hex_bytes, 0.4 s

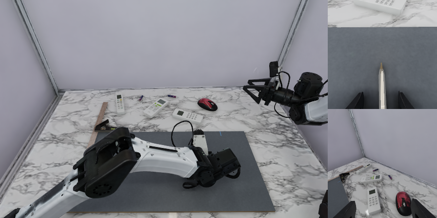R 314 445 651, -82 -1 57, 56 19 81, 67. L 109 634 471, -1 58 82, 100 0 2, 41. Camera 656, -1 65 76, 100 1 0

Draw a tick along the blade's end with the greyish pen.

8008008008008008004858007F780480480A802FFF
